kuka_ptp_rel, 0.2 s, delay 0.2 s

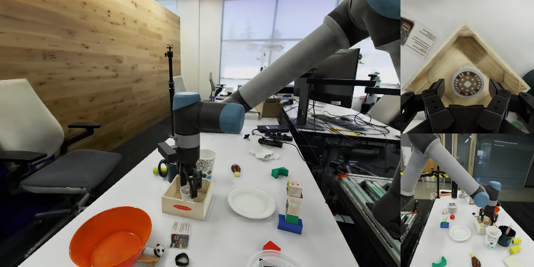R joints -188 -61 101 -130 -90 -52, 618 48 59, 0 0 -100, 70 -72 0, 67. Camera 445 553 437, 24 -91 -34, -97 -26 1

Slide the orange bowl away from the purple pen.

PTP_REL {A1 0.00, A2 -1.96, A3 -0.94, A4 2.97, A5 0.00, A6 0.00}
GRIP(66.8)
